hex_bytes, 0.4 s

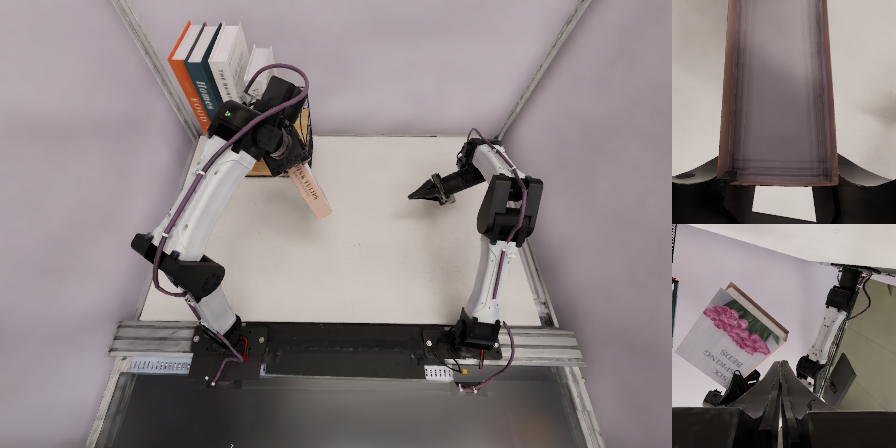R 219 715 500, -85 51 -12, 28 25 -93, 0. L -104 535 469, -2 79 61, 89 -27 37, 38. Camera 845, -1 87 50, 100 1 0

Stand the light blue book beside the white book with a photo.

800800800800800800FFF94877D6D67149E5ABEB08
